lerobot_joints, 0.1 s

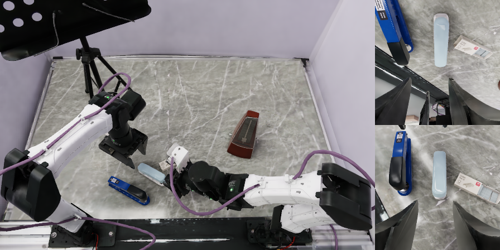R joints 72 75 32 17 13 7, 148 37 116, 49 76 -42, 84 -54 -1, 49. L joints -32 87 74 -77 0 -89, 199 143 142, -1 1 -100, 84 -55 -1, 52. Camera -183 8 952, 53 -3 -85, -2 -100 2
{"right_j1.pos": 71.9, "right_j2.pos": 75.4, "right_j3.pos": 32.2, "right_j4.pos": 17.3, "right_j5.pos": 12.8, "right_j6.pos": 7.1, "right_grip.pos": 56, "left_j1.pos": -31.7, "left_j2.pos": 87.1, "left_j3.pos": 73.6, "left_j4.pos": -77.5, "left_j5.pos": -0.4, "left_j6.pos": -88.6, "left_grip.pos": 59}

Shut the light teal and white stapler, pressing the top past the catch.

{"right_j1.pos": 71.9, "right_j2.pos": 75.4, "right_j3.pos": 32.2, "right_j4.pos": 17.3, "right_j5.pos": 12.8, "right_j6.pos": 6.9, "right_grip.pos": 56, "left_j1.pos": -31.5, "left_j2.pos": 85.7, "left_j3.pos": 74.6, "left_j4.pos": -78.8, "left_j5.pos": -0.4, "left_j6.pos": -87.5, "left_grip.pos": 59}
